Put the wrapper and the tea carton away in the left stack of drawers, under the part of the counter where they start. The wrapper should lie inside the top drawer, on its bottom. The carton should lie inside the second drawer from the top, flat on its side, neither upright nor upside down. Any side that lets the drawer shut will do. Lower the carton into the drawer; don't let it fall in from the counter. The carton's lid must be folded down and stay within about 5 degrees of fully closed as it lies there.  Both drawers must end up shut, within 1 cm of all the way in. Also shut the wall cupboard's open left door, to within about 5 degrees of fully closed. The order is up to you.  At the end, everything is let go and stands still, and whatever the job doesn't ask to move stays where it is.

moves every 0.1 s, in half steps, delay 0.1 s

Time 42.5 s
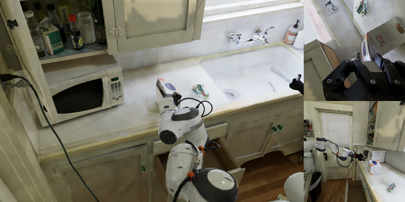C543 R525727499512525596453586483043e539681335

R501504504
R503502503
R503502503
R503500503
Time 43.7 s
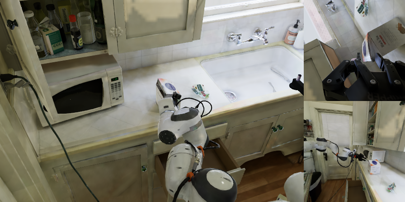C543 R525727500513524596453587485043e539682337

R478518544498506502500
R487520559
R495522571
R503522580
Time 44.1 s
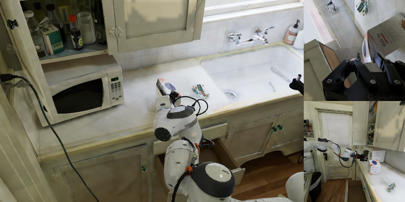C543 R523729508516524596452587486043e539683344

R508524588
R504512577492504507500
R499500561487508512500
R494492538483508521500
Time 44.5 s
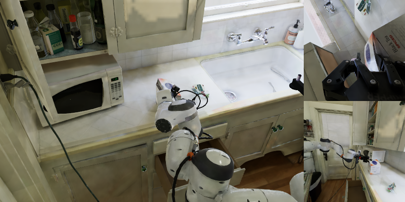C543 R527731520518526595450586486043e542681355

R492486517479508530500
R495482503476506534500
R501486496474506535500
R504490493474506535495
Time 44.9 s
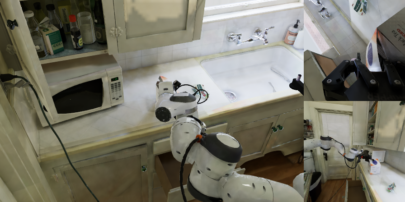C543 R527728524517535592438576483043e546672363

R506494491474506535495
R506498489472506535495
R506500489472506535500
R507500487470506532500
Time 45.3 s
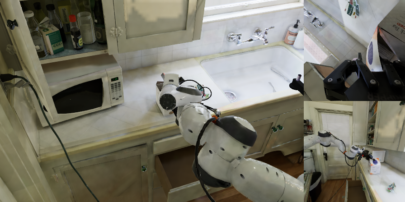C543 R529727525514547587425562479036e553660369

R507500487470504532500
R507500487469504530500
R507500487469504530500
R507500487469504530500
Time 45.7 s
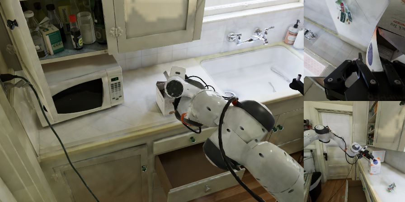C543 R531726525509560580415546475036e563650375

R507502487467504528500
R507504487468504526500
R505506487468502526500
R505510487466502523495
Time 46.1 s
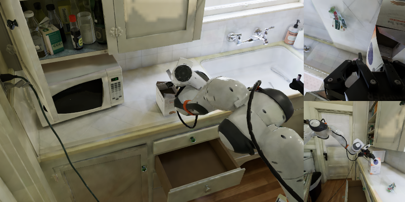C543 R534724526502571570408529473036e575644381

R507514487466502523495
R506516489465500521500
R506518489465500519500
R505518489465500519500
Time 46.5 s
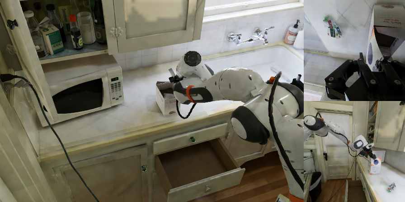C543 R536724526494582557405513471031e584641386

R504520491465500519500
R502520490464498517500
R504522493464498517500
R503522497464496513500
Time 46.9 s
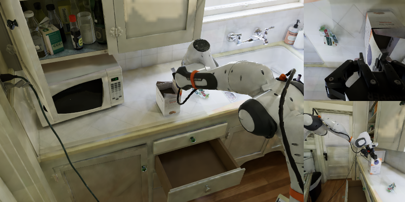C543 R538723525486590542404499471031e590641390

R500524502467496511500
R497526505467496509500
R496528509467496509500
R494530511472496506495
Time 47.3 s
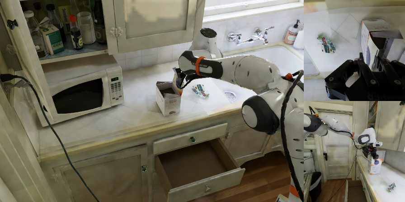C543 R540721524480594526405488470031e593645395

R493530513476498505495
R491532512483498502500
R490532510487498503500
R490532508491500502500
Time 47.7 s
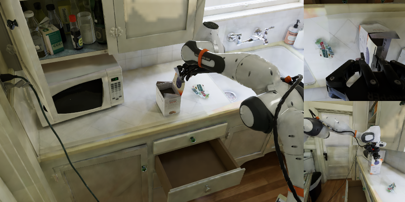C543 R541721525478596517406483470026e594650400

R491532504494500501500
R491532502
R492532500
R494532499
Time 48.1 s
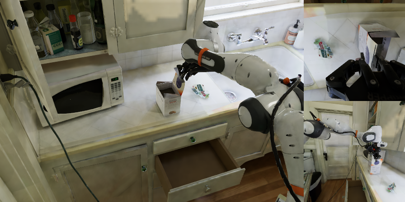C543 R540721526477596516406483470026e594653402

R496528499
R498520500
R498508500
hold
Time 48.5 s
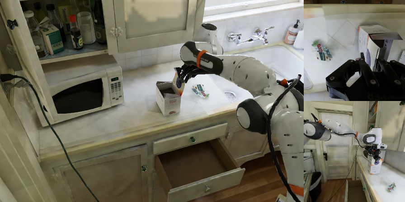C543 R539726526477596514406482470026e594655402

R500494500
R500494498
hold
hold
